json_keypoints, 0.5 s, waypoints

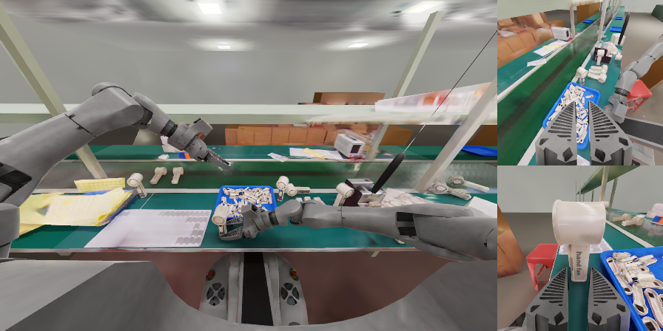R 167 137 17, 10 87 -49, 99 -10 1, 51. L 284 119 300, 27 -66 -70, -93 -38 0, 28. Base. Camera -238 27 601, 87 0 -50, 0 -100 0
{"right": {"points": [155.8, 33.2, 75.6, 131.9, 141.0, 16.8, 202.8, 133.7, 17.7]}, "left": {"points": [252.5, 198.1, 384.8, 262.0, 109.9, 300.4, 306.8, 128.3, 300.1]}, "base": [0.0, 0.0, 0.000]}

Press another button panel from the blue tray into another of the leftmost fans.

{"right": {"points": [150.8, 20.9, 80.0, 124.0, 127.9, 19.4, 199.7, 120.6, 20.7]}, "left": {"points": [252.3, 197.9, 384.2, 260.7, 109.0, 300.2, 307.0, 127.8, 299.9]}, "base": [-0.8, 0.0, 0.000]}
